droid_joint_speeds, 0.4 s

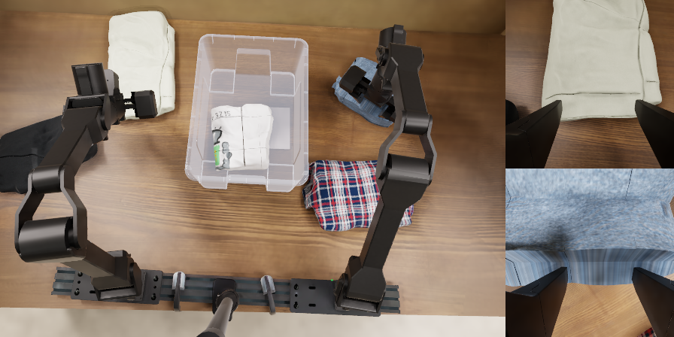R joints -7 132 111 -62 4 29, 466 -316 62, 10 -9 -99, -59 -81 1, 56. L joints 9 97 59 -14 3 0, 424 307 106, 61 5 -79, 13 -99 4, 64. Camera -13 -19 930, 32 0 -95, 5 -100 1

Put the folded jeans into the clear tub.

[-0.01, 0.06, 0.06, 0.00, 0.00, -0.01, 0.35, 0.00, 0.00, 0.00, 0.00, 0.00, 0.00, 0.26]
